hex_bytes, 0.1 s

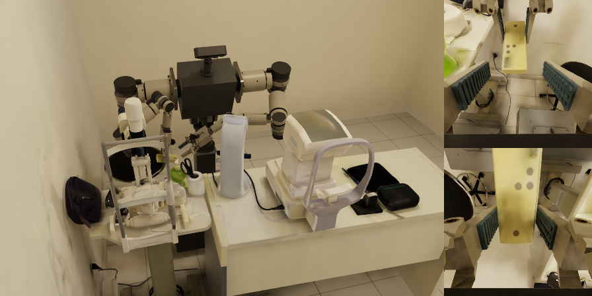R -305 1189 1654, -17 98 5, 30 10 -95, 41. L -214 1175 1683, -82 54 -20, -30 -9 95, 65. Camera 1265, 0 56 83, 100 0 0

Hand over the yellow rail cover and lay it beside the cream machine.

800800800800800800FFF8047F685D800800800225
